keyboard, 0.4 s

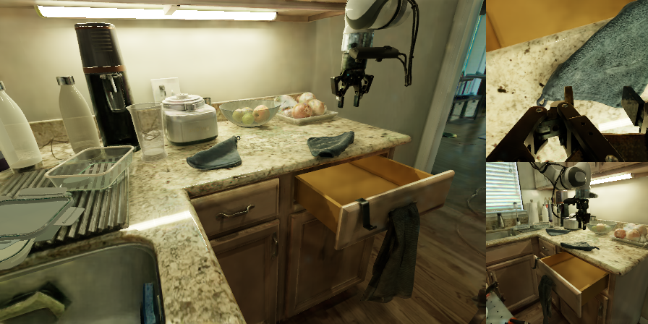R 358 164 839, 0 100 0, -99 0 -15, 52. Camera 312, -1 40 92, 100 4 0

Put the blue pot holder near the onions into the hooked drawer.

> f1 x1
